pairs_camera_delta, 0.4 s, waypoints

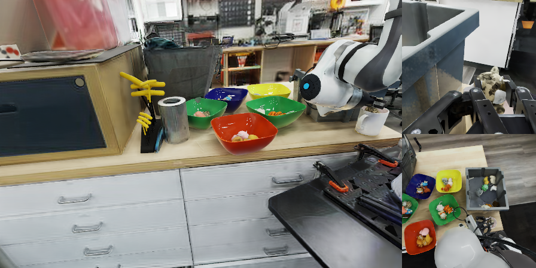R 601 -111 708, 90 4 44, 39 42 -82, 31. Camera 398, -7 -88 -47

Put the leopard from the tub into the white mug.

position x=+5 y=+4 z=+7 rotation rx=-0.4 ry=+1.0 rz=+0.7 grip=-31
